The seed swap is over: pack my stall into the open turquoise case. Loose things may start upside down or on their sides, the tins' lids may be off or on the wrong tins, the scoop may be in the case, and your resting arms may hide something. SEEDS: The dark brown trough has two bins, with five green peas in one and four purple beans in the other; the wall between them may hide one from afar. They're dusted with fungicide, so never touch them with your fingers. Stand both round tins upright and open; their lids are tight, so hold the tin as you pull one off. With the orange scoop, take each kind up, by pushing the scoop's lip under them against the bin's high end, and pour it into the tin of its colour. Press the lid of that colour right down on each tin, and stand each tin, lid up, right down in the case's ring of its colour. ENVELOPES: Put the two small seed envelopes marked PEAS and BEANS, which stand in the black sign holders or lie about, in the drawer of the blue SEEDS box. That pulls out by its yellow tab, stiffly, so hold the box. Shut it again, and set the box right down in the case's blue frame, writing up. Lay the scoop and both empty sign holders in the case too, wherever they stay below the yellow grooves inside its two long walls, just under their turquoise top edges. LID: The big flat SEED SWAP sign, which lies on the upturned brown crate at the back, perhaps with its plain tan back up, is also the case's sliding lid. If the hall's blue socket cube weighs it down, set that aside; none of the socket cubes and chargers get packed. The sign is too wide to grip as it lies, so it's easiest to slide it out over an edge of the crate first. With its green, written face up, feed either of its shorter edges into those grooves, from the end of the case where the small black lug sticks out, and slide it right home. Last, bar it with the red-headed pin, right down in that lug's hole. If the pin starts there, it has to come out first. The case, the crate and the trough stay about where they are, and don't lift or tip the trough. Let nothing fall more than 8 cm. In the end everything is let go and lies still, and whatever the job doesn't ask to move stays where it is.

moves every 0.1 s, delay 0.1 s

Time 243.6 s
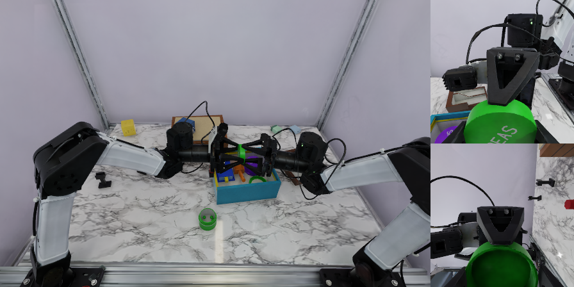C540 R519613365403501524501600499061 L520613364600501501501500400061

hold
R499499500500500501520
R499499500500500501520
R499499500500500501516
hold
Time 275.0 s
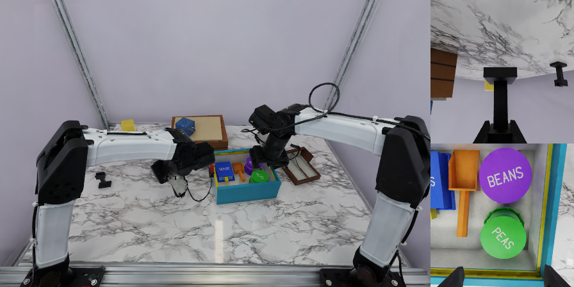C540 R542638371494597522599503514070 L454636369452565558424503435019

L531505476502508498500
L525505480501507498500
L528509479501508498500
L529512480502508498500
L534515478502510497500
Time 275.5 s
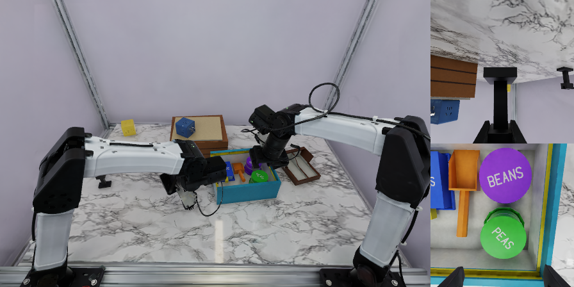C540 R542638371494597522599503514070 L464636360460565564417505444019

L530515483502508497500
L529522484502510498500
L524527489502510499500
L521530491502511499500
L521527493502511499500
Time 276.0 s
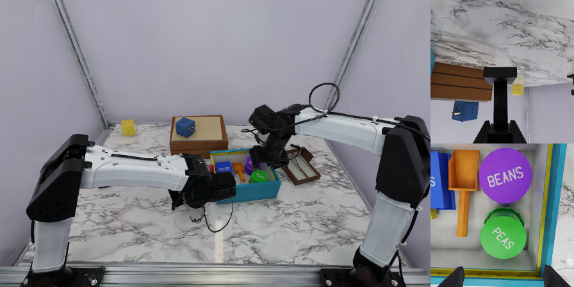C540 R542638371494597522599503514070 L473641352471566570411507456019

L521521495502510498500
L517517498502507498500
L512516500502505499500
L507517501502504500500
L505518501502503501500
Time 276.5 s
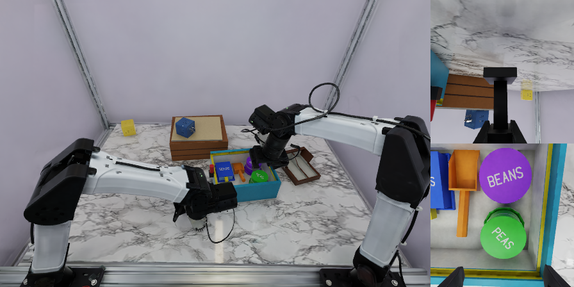C540 R542638371494597522599503514070 L476645351476566571408508462020

L504518500501503502500
L504517501502503501500
L504516501502503501500
L503514501502503502500
L505510501
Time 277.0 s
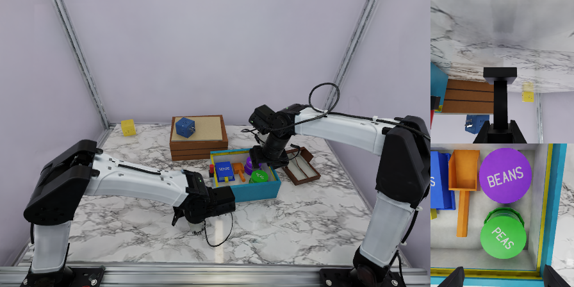C540 R542638371494597522599503514070 L476648350476566572407506464020

L506508502
L505508502
L504508502
L503508502
L501508501
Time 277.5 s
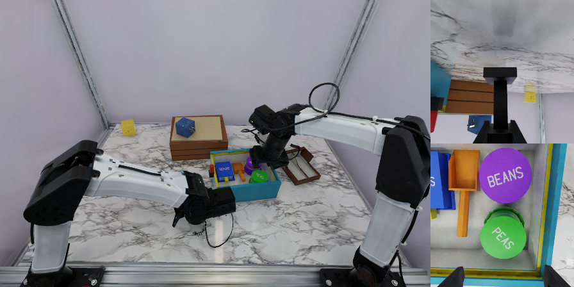C540 R542638371494597522599503514070 L477649350478565573406507465020

L500506501
L500502501
hold
hold
hold
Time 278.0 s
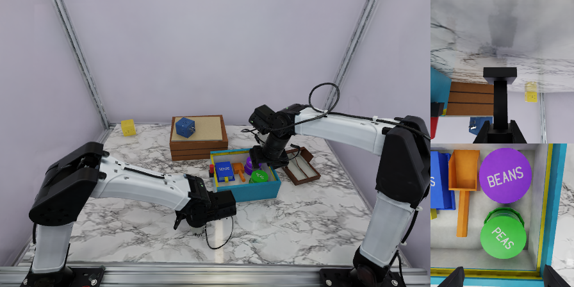C540 R542638371494597522599503514070 L477651351477564573406506466020

hold
L500503502499499500500
L500507503499498501500
L501512504498498503500
L503516503498499503500
L504510503
L504503502
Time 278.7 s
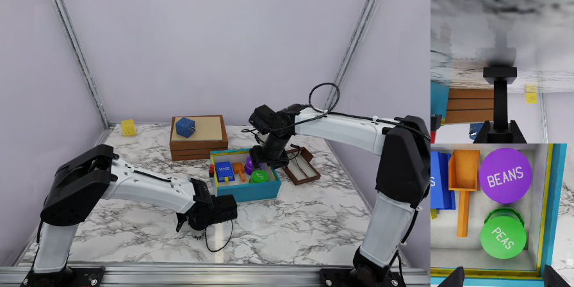C540 R542638371494597522599503514070 L477656351474564573406501466020

L504499502
L504499502
L504499502499499498514
L504499502499499498513
L504499501499499498510
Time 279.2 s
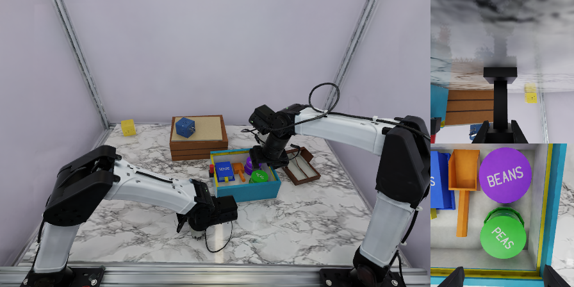C540 R542638371494597522599503514070 L478655351475564573406502466031

L502500501
hold
hold
L500496492499501499500
L502489484499504498500
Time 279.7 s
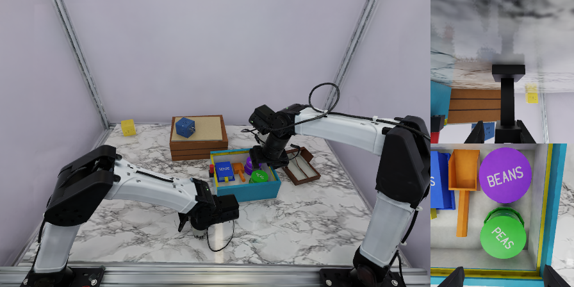C540 R542638371494597522599503514070 L478655351475564573406502466031

L503480474499504499500
L503471466499504500500
L504462467495502498512
L504456475492499496512
L499466489491497495508
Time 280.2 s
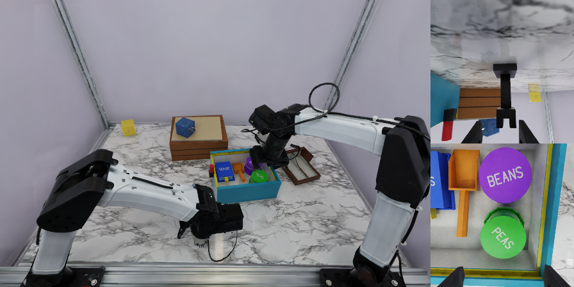C540 R542638371494597522599503514070 L482650342479567572404502471042

L492479496491496497500
L487493499491496499500
L488499502491497500500
L491500503491497499500
L494498502493498499500
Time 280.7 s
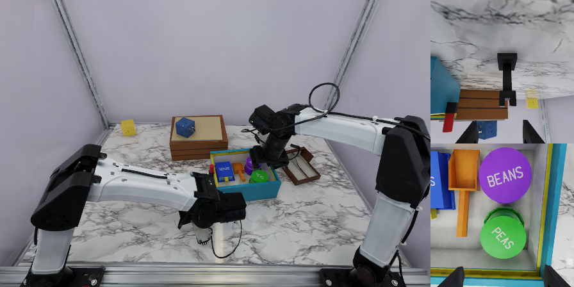C540 R542638371494597522599503514070 L481647343478574564406501466043

L496496500495500499500
L498494498497500499500
L498494497
L498493498
L497493498
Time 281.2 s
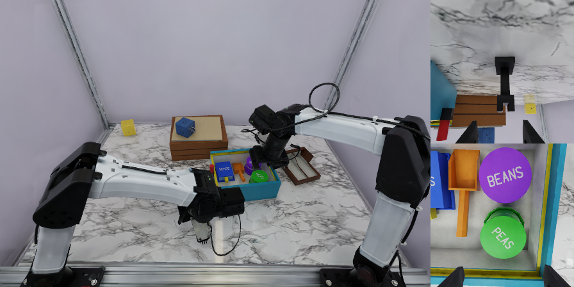C540 R542638371494597522599503514070 L481648343478576561406501465043

L497493499
L497493499
L498493500
L499494500
L499497500
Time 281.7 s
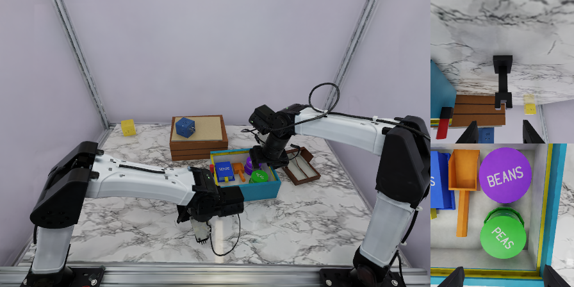C540 R542638371494597522599503514070 L480646343478577560406501465043

hold
hold
hold
R510489496506498502500 L498512510
R519479492513497503500 L496523520501500499500
R520478492514496503500 L496524520
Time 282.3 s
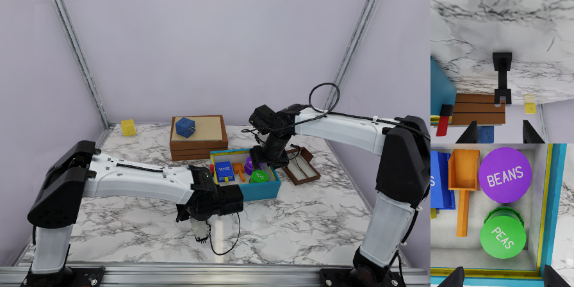C540 R544637368493597524599503516070 L479648345478577560407501464043

R525475489517496504500 L494527518
R528479490518496504500 L497524514
R533490486515497501500 L498524512501502500500
R524493492512497500500 L498519509
R510493503510498500500 L500513506
